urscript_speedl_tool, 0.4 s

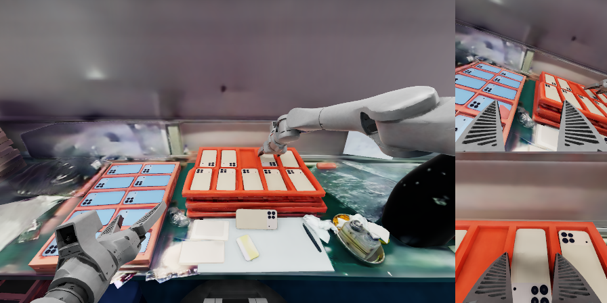R 211 532 793, 1 77 64, 100 0 -1, 89. L -239 415 335, -1 36 93, 95 -30 12, 119. Base. Camera 676, 0 54 84, 100 0 0

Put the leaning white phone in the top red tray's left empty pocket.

speedl(in_tool([0.004, -0.004, -0.081, -0.02, 0.22, -0.03]), a=5) # right
rq_move(64) # right
speedl(in_tool([0.000, 0.000, 0.000, 0.00, 0.00, 0.00]), a=5) # left
rq_move(2) # left
set_base([0.000, 0.000, 0.000])
